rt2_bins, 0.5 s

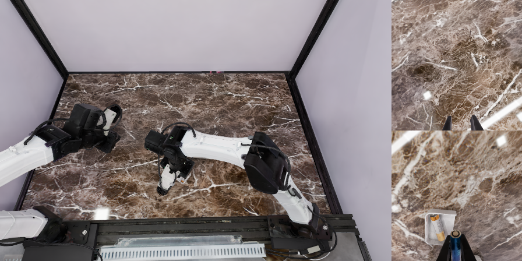R 196 8 42, 2 3 -100, 51 86 3, 9. L 294 226 136, 50 -29 -81, -50 -87 0, 20. Camera -114 -30 838, 52 -3 -85, -3 -100 2

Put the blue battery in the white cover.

0 128 128 120 129 128 127 255 128 128 128 128 128 128 201
